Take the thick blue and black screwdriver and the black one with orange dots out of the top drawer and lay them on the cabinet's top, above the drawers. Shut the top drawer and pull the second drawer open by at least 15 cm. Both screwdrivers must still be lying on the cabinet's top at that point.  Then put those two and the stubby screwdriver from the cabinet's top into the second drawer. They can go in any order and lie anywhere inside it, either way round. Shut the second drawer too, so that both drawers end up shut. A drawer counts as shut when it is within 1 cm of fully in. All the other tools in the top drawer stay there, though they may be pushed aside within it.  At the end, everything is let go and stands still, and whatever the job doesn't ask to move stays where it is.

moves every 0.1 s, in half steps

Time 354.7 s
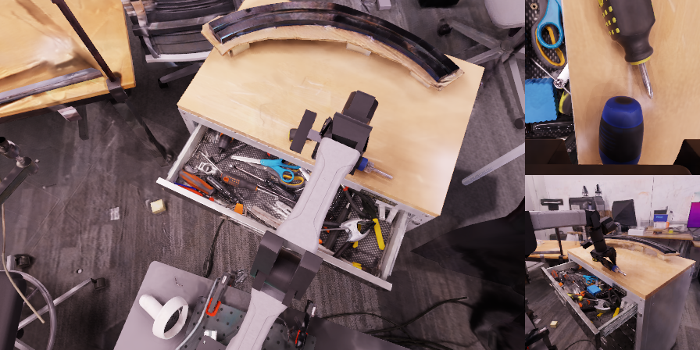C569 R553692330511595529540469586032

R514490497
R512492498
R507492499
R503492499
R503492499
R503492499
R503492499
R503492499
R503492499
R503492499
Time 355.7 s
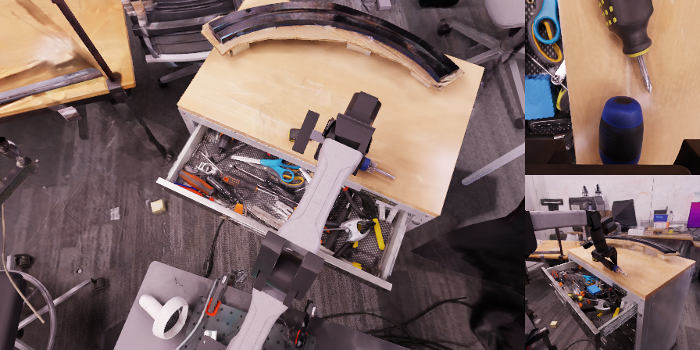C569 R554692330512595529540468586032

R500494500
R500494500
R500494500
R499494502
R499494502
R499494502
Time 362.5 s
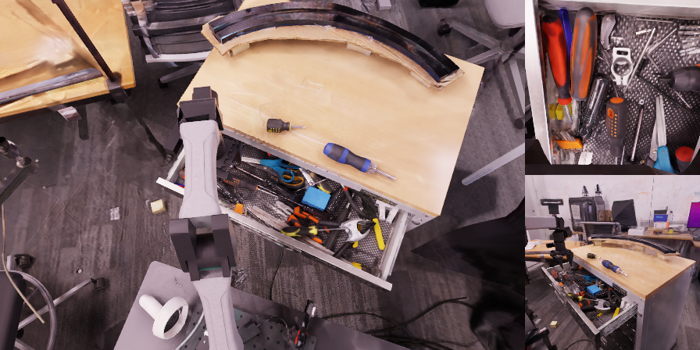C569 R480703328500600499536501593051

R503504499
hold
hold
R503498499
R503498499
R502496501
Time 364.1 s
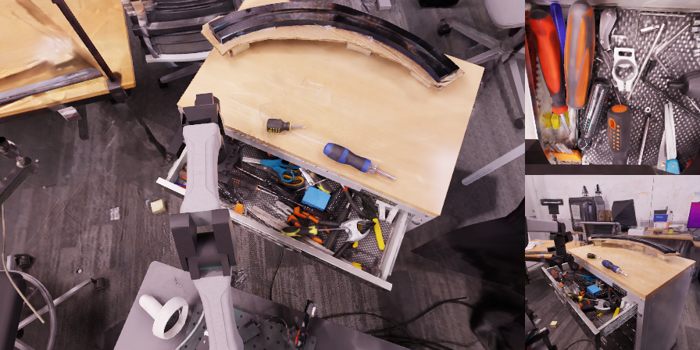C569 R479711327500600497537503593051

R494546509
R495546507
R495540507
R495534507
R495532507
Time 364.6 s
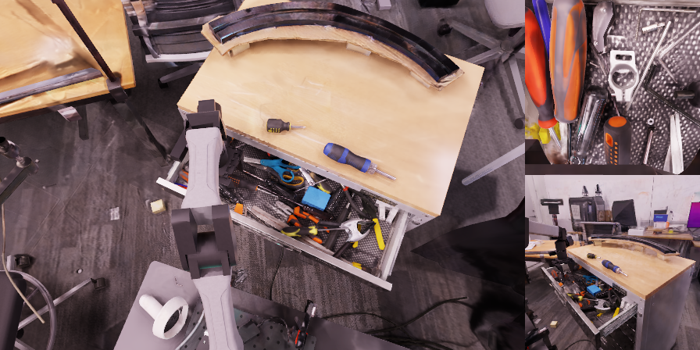C569 R479717328500600497538502593051

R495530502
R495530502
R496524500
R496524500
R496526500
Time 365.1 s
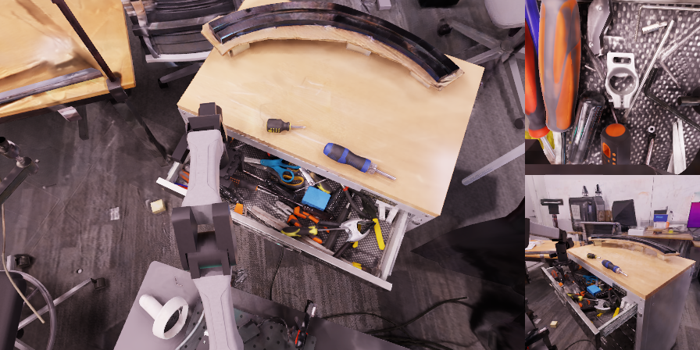C569 R479720328500600498538501593051

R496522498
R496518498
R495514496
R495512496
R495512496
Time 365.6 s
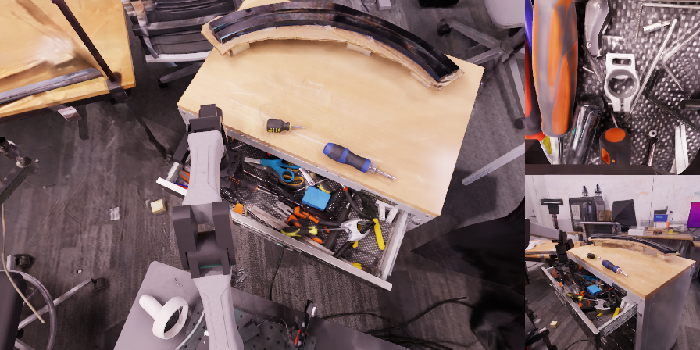C569 R479722328500600498538501593051

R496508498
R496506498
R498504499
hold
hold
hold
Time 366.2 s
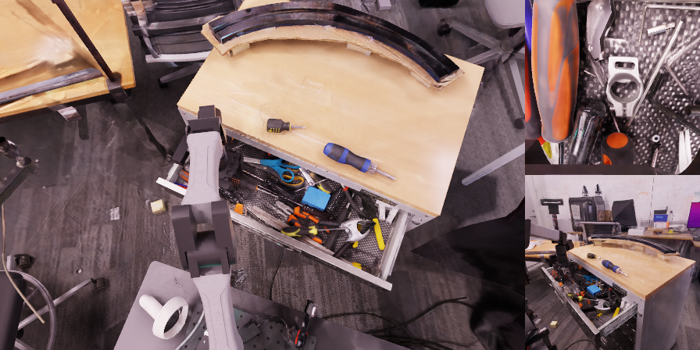C569 R479723328500600498538502593051

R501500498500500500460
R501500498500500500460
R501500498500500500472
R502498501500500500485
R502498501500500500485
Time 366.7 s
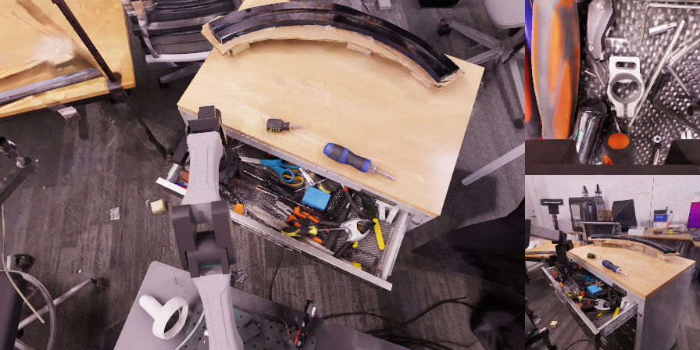C569 R479723328500600498538502593024

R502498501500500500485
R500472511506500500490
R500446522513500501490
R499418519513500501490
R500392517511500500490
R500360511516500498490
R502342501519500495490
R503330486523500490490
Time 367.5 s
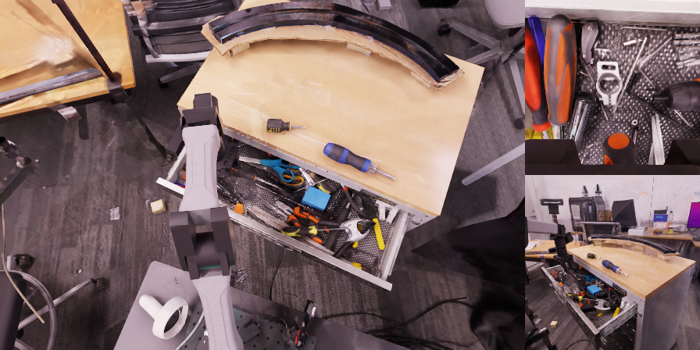C569 R478711331500600504538496593024

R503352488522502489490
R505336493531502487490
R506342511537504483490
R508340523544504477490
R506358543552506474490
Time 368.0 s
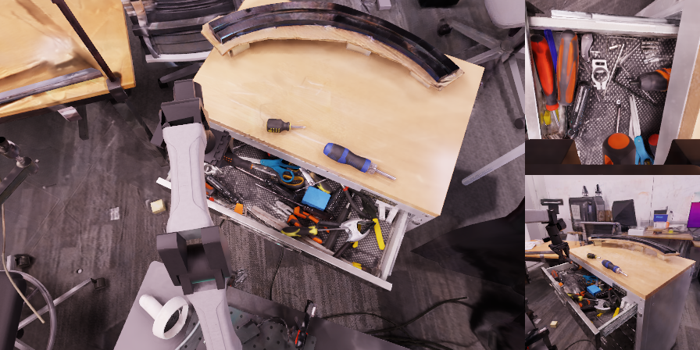C569 R477692333507598519536480591024

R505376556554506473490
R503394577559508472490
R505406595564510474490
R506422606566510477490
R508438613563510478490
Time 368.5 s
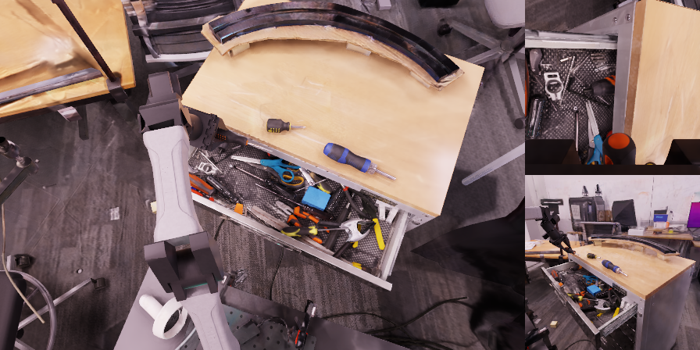C569 R475683346520587544533451581024

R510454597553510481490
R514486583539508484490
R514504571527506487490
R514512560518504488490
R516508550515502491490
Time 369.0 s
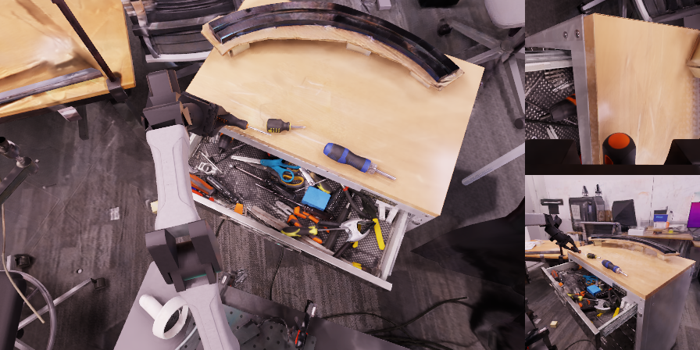C569 R475688358527578556532438571024

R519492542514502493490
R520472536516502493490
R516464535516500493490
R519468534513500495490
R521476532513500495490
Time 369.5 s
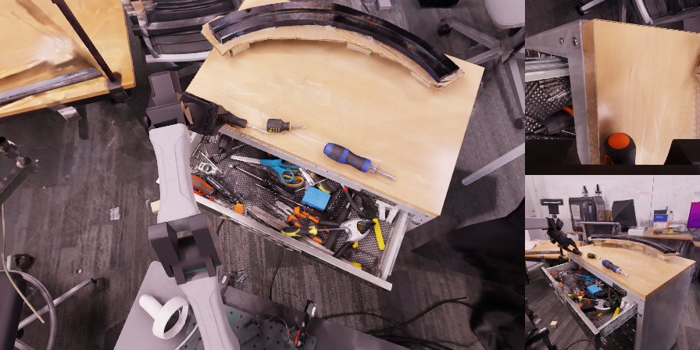C569 R474691362527577557532437570024

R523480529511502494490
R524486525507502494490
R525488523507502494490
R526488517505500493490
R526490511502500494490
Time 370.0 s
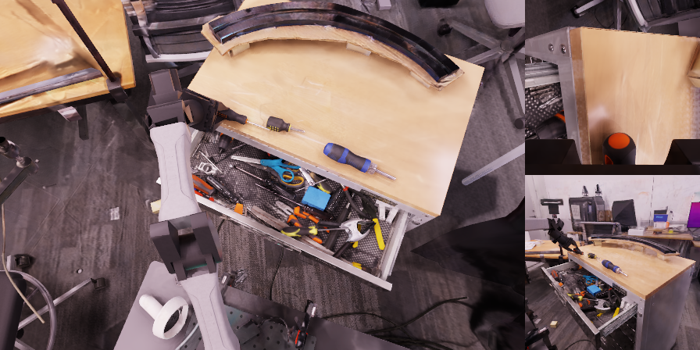C569 R474691364527576559532435569024

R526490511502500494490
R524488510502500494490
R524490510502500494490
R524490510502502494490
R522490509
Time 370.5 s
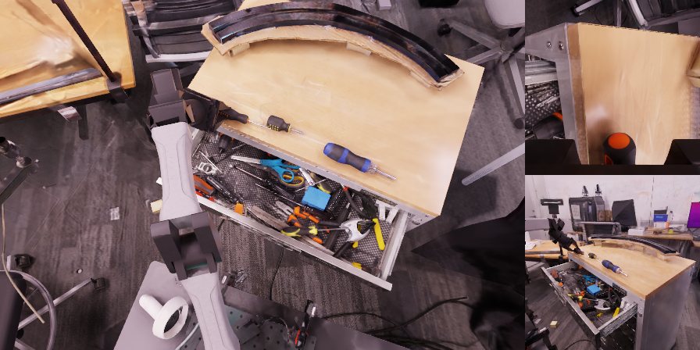C569 R475691365527576560531435569024

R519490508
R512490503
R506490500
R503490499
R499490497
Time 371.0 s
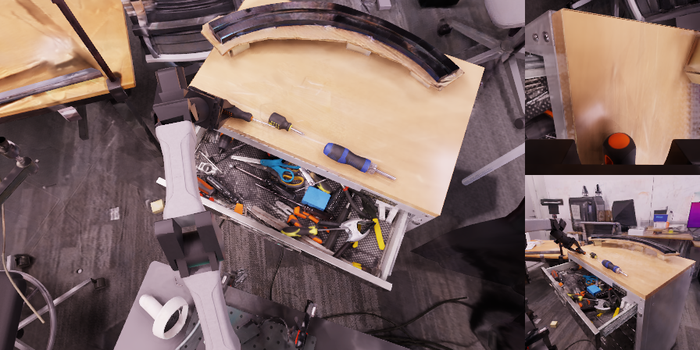C569 R477691366529575560531434568024

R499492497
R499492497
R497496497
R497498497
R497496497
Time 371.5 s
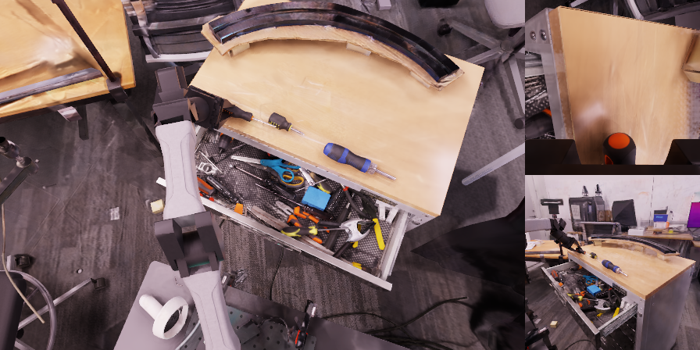C569 R478691366529575560531434568024

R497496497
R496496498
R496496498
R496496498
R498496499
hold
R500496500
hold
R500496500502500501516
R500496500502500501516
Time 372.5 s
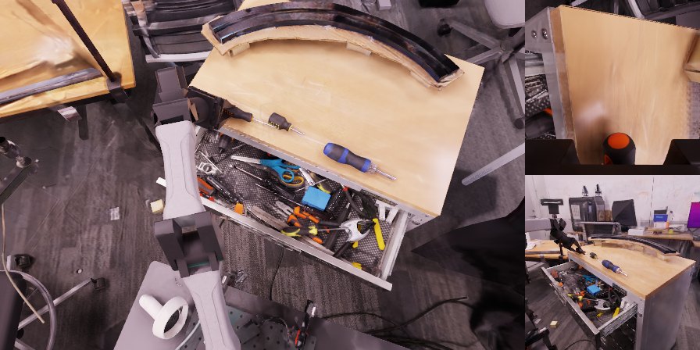C569 R478690366530574560531433568033

R500496500502500501515
R496504494
R496506494
R498504495
R498504495
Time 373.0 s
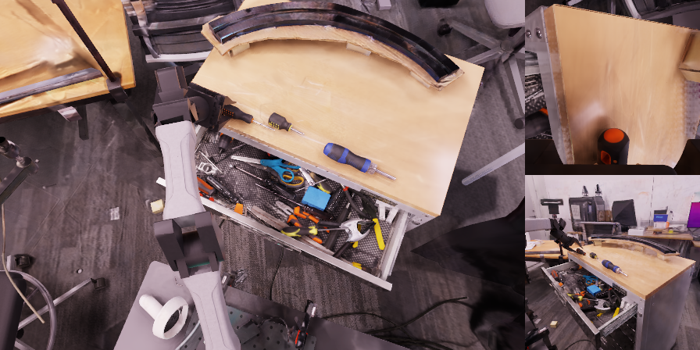C569 R478690366530574560530432567040

R495482485
R495460476502498501500
R488438465506498500500
R484416461511498500500
R470418451513500501500
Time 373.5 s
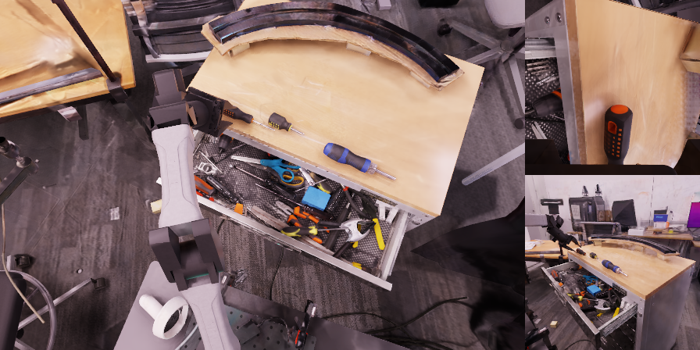C569 R479686360531575558530434569040

R460434440513500501500
R461458432510502502500
R464488435508504501500
R468504441507506503500
R470516442507506505500
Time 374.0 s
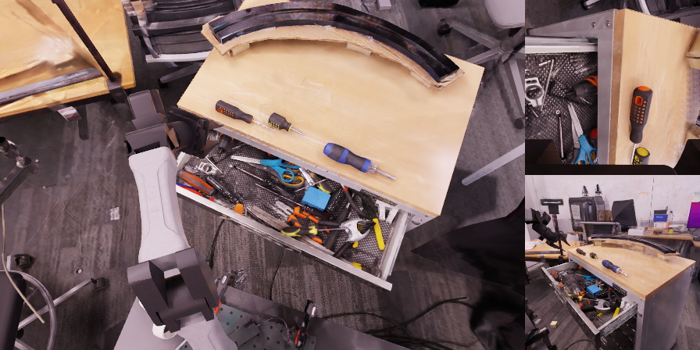C569 R472681342529577557528436572040

R476508464509506504500
R471504465511506505495
R468502461512506507495
R466508445509506506500
R470502462510506506500
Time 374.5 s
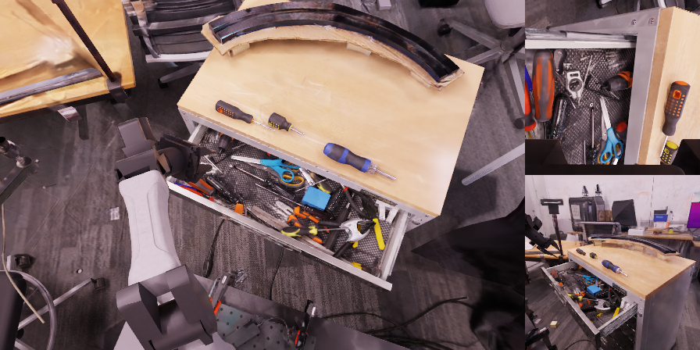C569 R467686329528579554529439574035

R469502464510506506500
R469508459509506506500
R467516443507506505500
R470508462507506505500
R471508460509506506493
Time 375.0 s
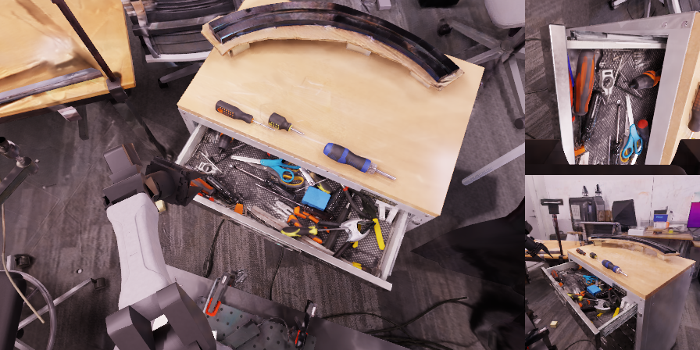C569 R461690317527581552529442576032

R473508454509508506493
R473514435504506506500
R471508454507506505500
R474520459507506505500
R479534457505508504500
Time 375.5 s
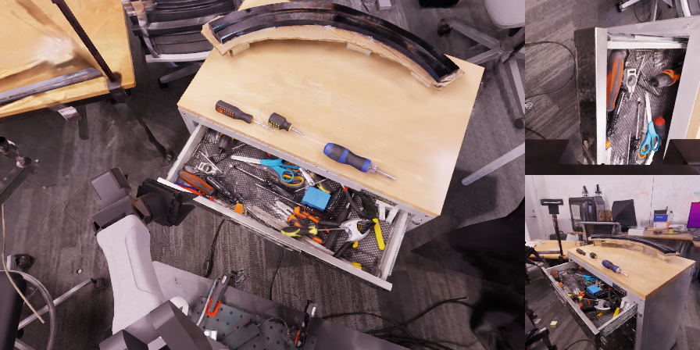C569 R457694305526582551531444577027

R476548447503506503500
R477534467505506504500
R476540484510506506500
R479550498512508507500
R481570494512506507500
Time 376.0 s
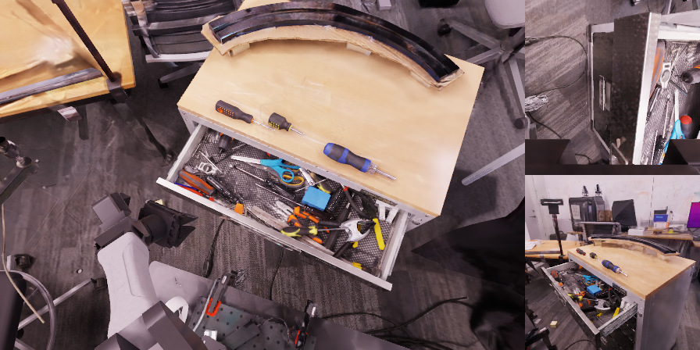C569 R456704295526584547532446578027

R480556502510504506500
R482566518511504505500
R486576533511504505500
R492588536509504504500
R506570550507504503500
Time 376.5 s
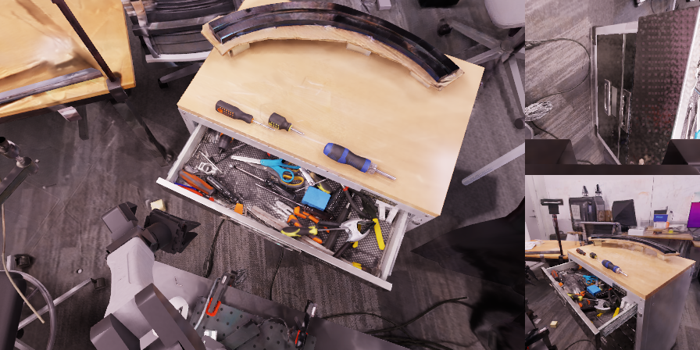C569 R455717294526584548532446578027

R514542573507502503500
R515520584509502504500
R509510584507498503500
R499506582507494503500
R499506577507492505500
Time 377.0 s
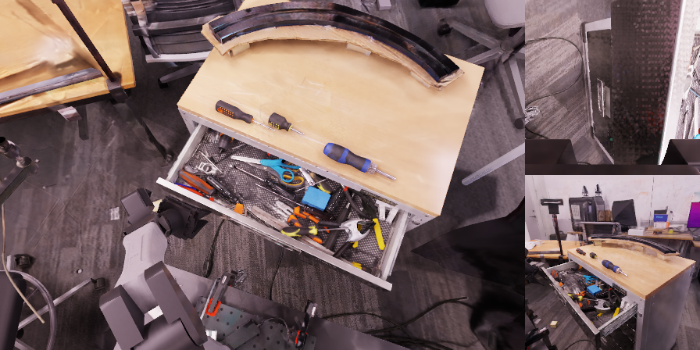C569 R461720303528583548535444575027

R508510587507494503500
R519510607510494502500
R516510604512496503500
R522510615516496504500
R526510621516496502500
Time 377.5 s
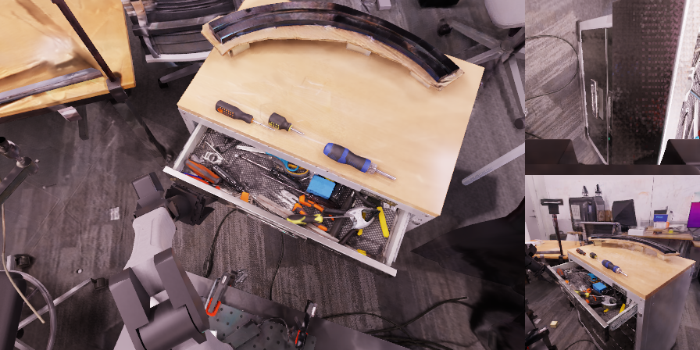C569 R465720313528583548534445576026

R522510615516496502500
R525510623516496502500
R530510629518494503500
R524510620518494503500
R527510625518494503500
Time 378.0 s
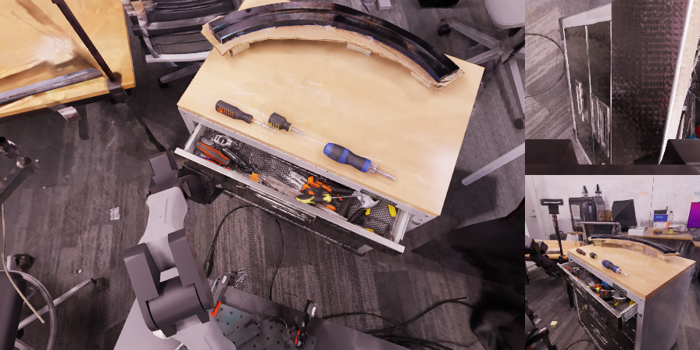C569 R471720326530581550533442575026

R530510629518494503500
R525510618518494503500
R524510616518492503500
R521510612517492505500
R516510599516492504500
